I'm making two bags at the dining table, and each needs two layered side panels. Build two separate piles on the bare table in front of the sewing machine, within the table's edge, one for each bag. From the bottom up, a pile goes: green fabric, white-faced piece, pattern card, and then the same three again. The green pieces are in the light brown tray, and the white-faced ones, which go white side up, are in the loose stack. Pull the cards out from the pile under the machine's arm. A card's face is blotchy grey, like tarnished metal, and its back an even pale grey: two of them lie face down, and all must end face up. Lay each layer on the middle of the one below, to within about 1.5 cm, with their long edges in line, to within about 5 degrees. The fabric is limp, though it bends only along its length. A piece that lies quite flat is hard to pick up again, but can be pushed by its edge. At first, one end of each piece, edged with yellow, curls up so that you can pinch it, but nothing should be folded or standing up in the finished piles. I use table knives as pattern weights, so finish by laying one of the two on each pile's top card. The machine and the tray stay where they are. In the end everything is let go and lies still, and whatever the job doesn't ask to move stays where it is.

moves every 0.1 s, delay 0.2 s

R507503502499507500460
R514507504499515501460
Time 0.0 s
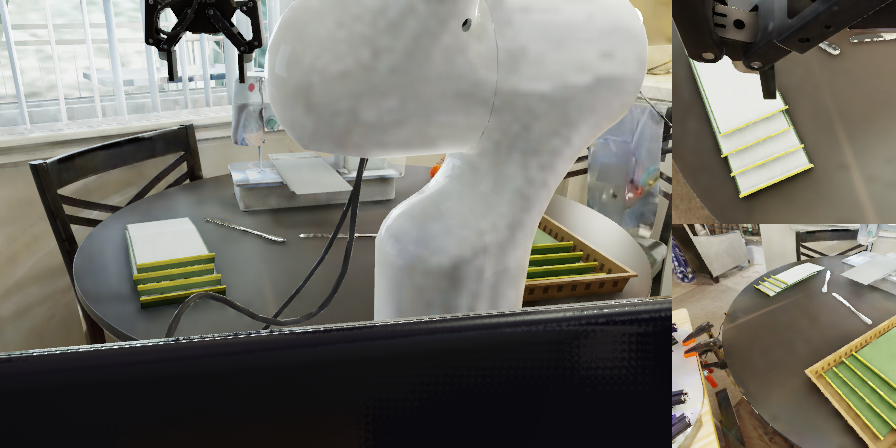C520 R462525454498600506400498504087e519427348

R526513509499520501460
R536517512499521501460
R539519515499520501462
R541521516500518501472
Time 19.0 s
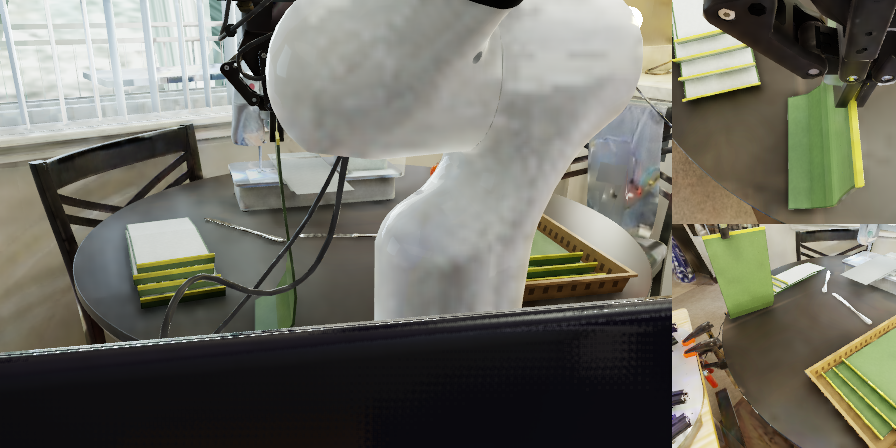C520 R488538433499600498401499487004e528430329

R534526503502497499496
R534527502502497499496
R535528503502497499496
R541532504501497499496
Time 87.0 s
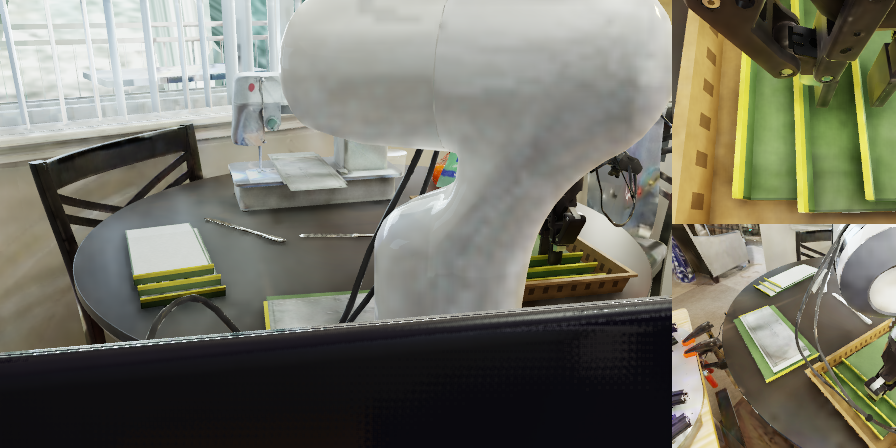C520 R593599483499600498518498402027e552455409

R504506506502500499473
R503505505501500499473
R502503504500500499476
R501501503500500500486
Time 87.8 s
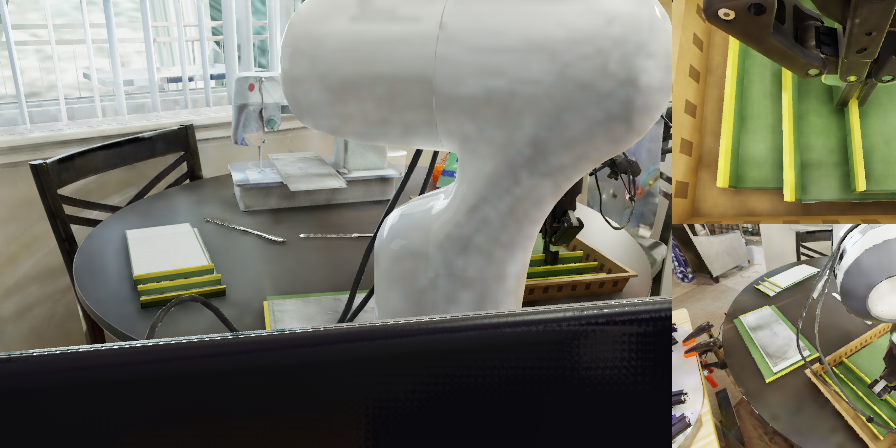C520 R594601485500600500518500402004e552456410

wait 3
R500477502
R499455506
R498432508
R495415508
R493407506
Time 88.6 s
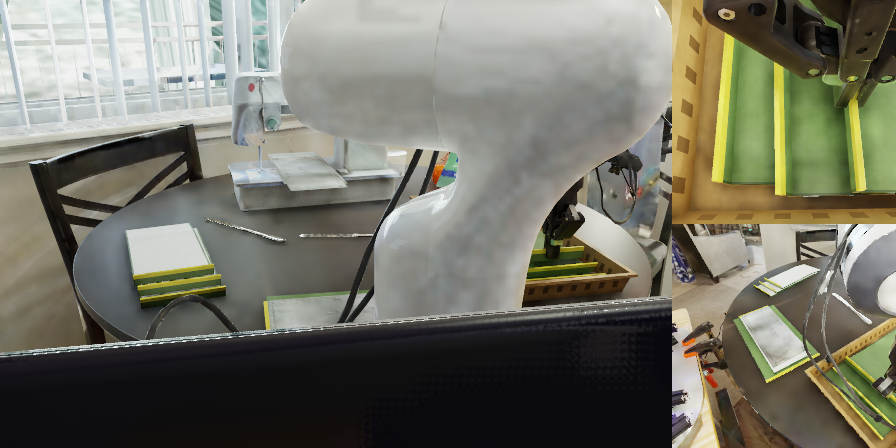C520 R595597487500600500518500402004e551455409

R492430499
R492433497
R493434496
R493426498
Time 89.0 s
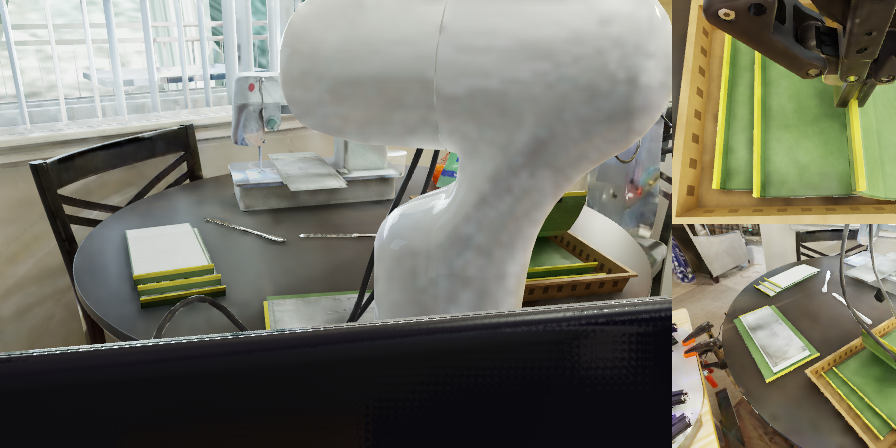C520 R595574492500600501518501402004e547447402

R494417498
R494412495
R493411491499501500496
R493412488499503500496
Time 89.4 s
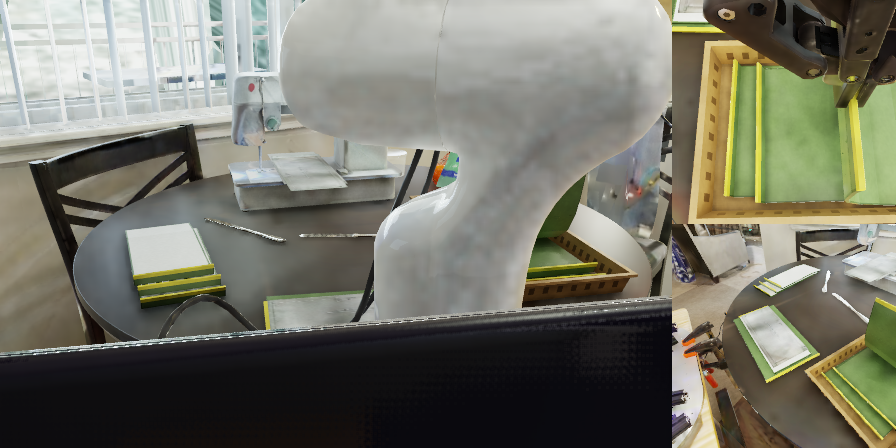C520 R595555494500600500518500402004e544441396

R489416487499509500496
R486419488500515500496
R480439490500521500496
R475458492500524500496
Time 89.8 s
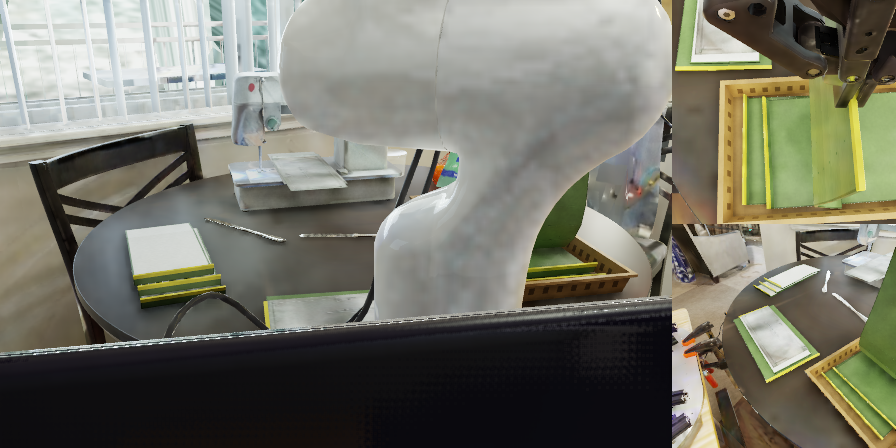C520 R594530493500600500511500401004e541436389

R471478492499526501496
R469491493499526501496
R469497493499526501496
R468499491499527500496
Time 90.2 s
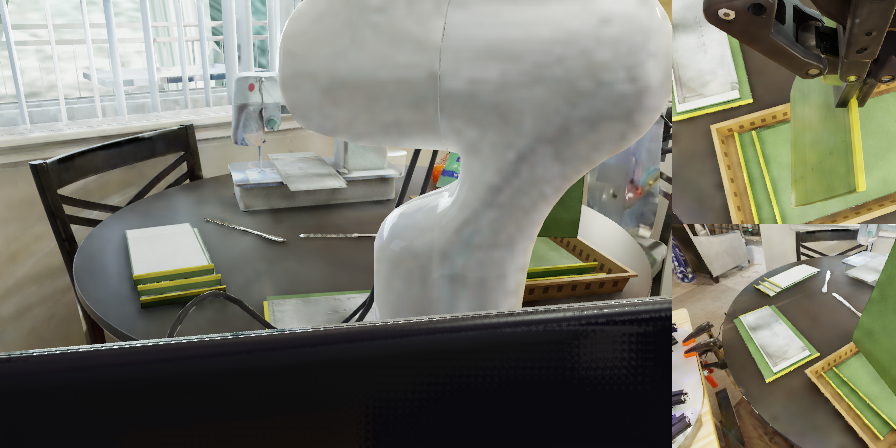C520 R589517492501600501486501401004e537434384

R467498489499527500496
R467497488500527500496
R467496488500526500496
R467496488501526500496
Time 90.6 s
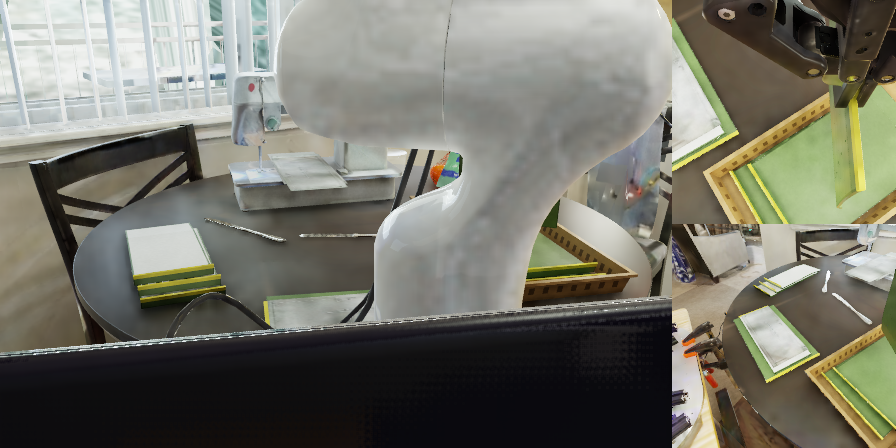C520 R581519493500600499458499409004e536433384

R467497488501527500496
R467499489501527500496
R466500490501527499496
R467502491502526499496
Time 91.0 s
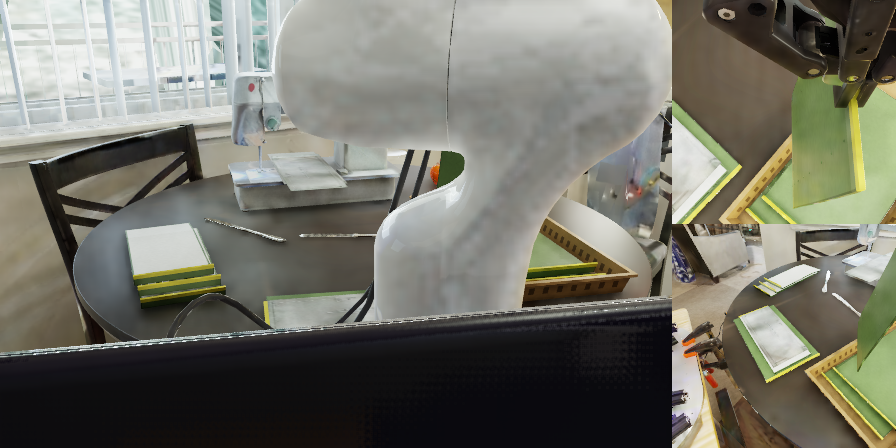C520 R573519493500600498434498425004e533432383

R467502492502526499496
R468503492503526499496
R470503492503525499496
R473502492503522499496
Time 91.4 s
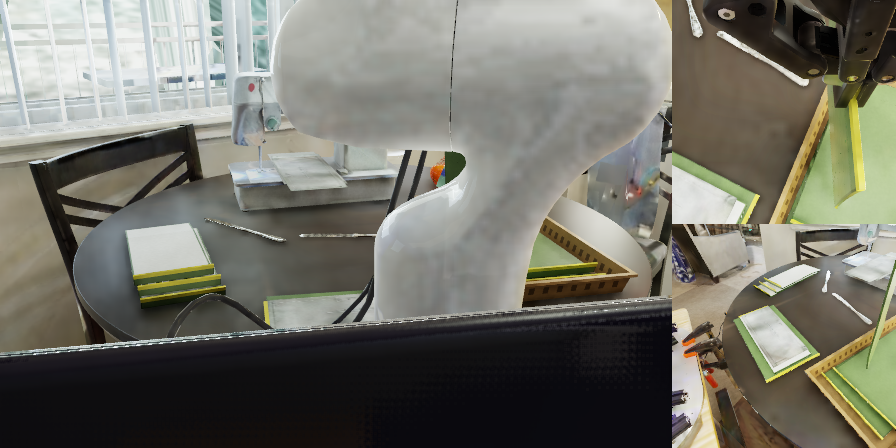C520 R565520493499600497416498446004e532431381

R477501492502519499496
R483499492502512499496
R486498492503509499496
R487498493503508499496
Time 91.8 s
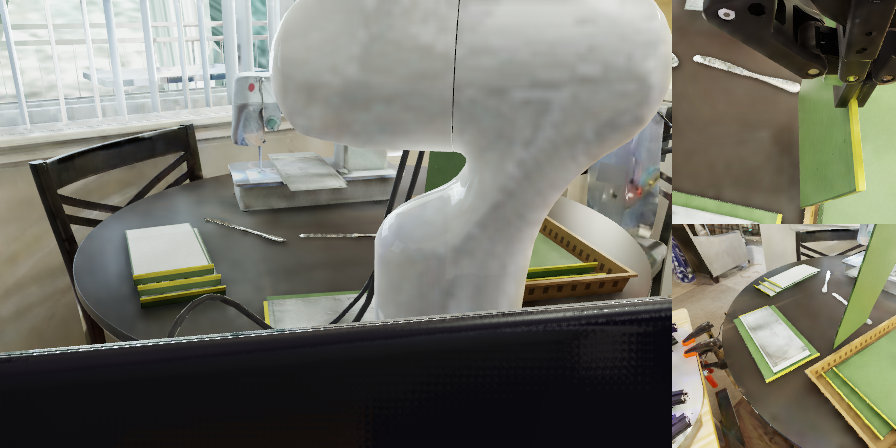C520 R558522493499600497405498467004e530431380

R486499493503509499496
R485499493502509499496
R484499493502509499496
R486498493502507499496
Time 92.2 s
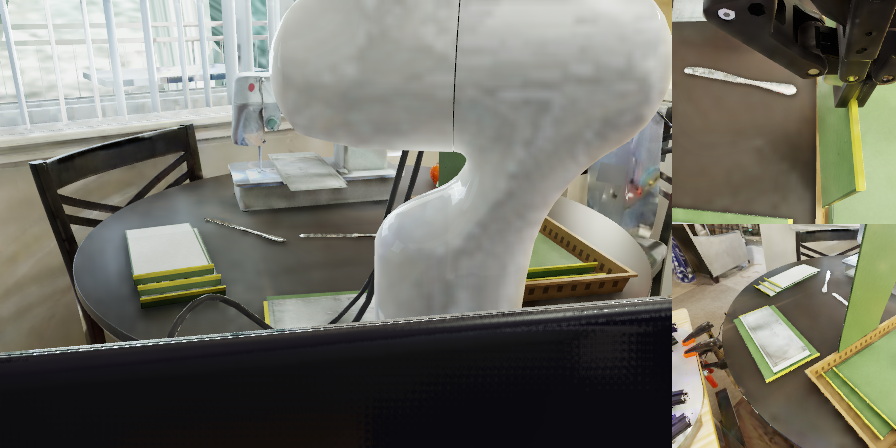C520 R556523493499600497403499478004e530431380

R489498493503504499496
R492497493503501499496
R494497492
R495496492
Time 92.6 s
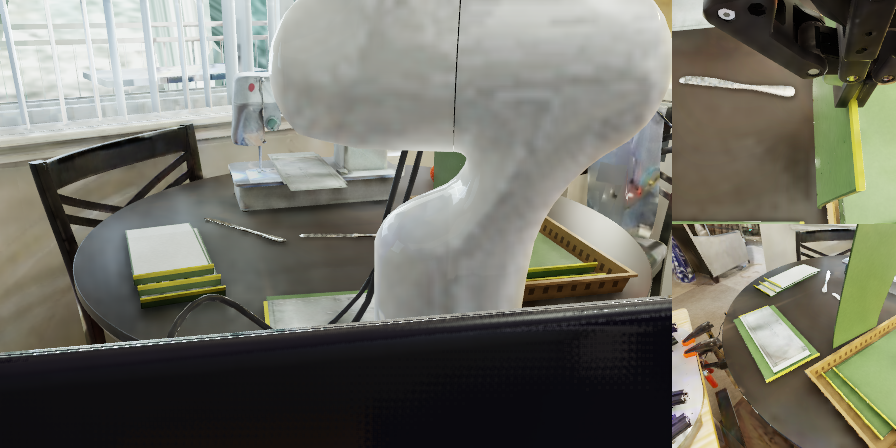C520 R553523493499600497401499485004e529431380

R495496493
R495496493
R496497494
R498499496
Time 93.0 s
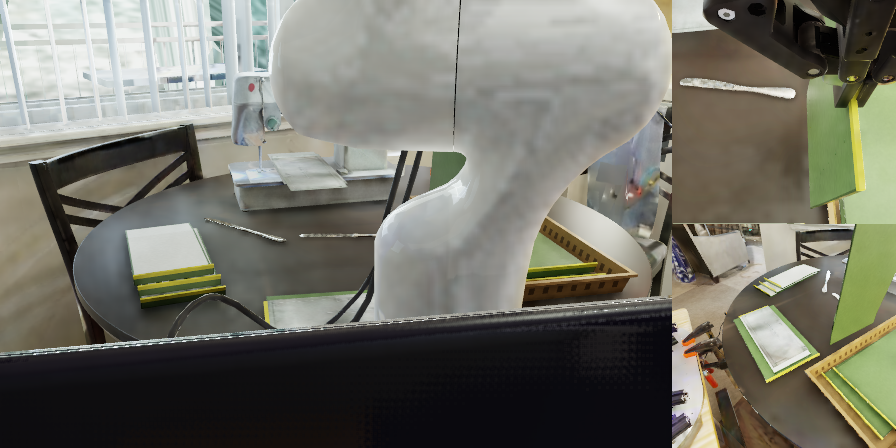C520 R553523492499600499401499485004e529430378

hold
R502502501
R502502502
R502501503
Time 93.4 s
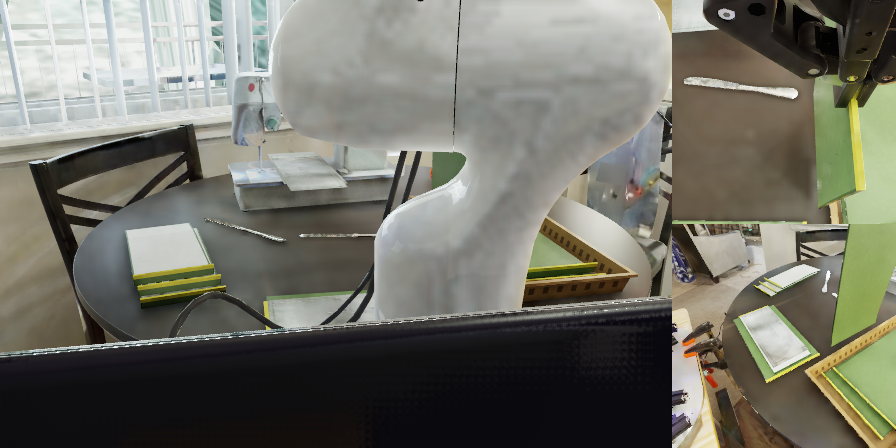C520 R551522490500600500401500485004e528429375

R502501503
R501501503
R501501503
R500501503
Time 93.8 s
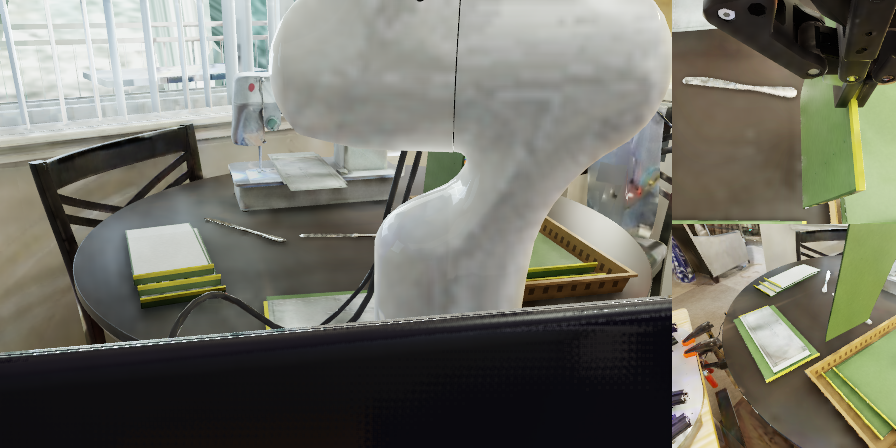C520 R552522490500600500401500485004e528429375

R500501503
R500501503
R501500503
R501499503
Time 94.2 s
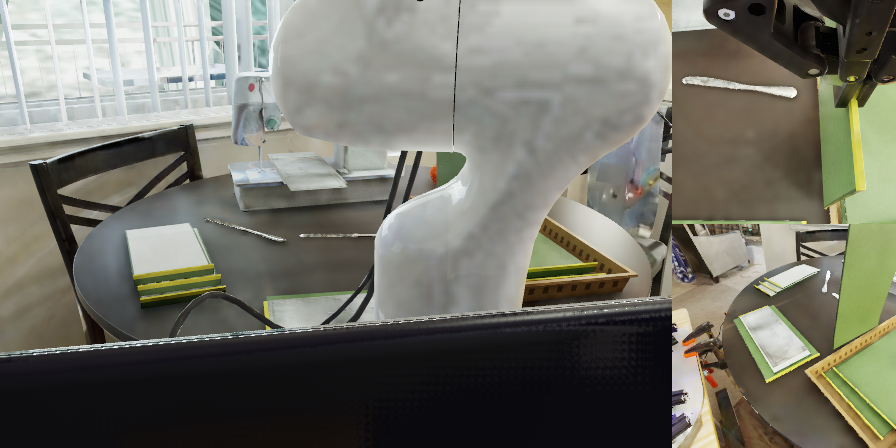C520 R552523490500600500401500485004e528429375

R501499502
hold
hold
hold
